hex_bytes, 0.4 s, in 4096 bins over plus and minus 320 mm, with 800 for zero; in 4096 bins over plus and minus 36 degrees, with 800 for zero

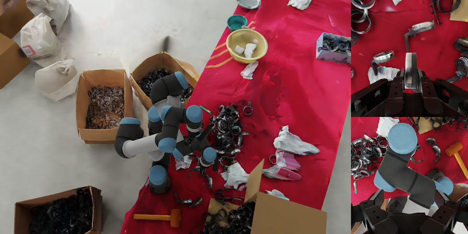R 89 1405 592, 4 100 -2, -61 1 -79, 85. L 160 1801 545, -10 100 2, -20 0 -98, 19. Camera 2726, -1 89 46, 100 1 0

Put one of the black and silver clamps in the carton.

8008008008008008000059664F77347BF84176CFFF
